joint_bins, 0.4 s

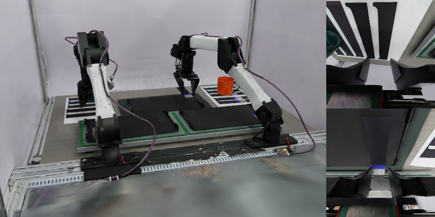R joints 25 141 139 -81 4 24, 427 -107 81, 13 -1 -99, 1 -100 1, 51. L joints 8 125 108 -67 3 97, 446 391 71, 11 -4 -99, -99 -1 -11, 64. Camera -914 343 565, 90 -22 -38, -24 -97 0

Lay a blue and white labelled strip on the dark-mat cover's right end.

128 130 131 126 128 127 117 127 134 129 127 128 127 186
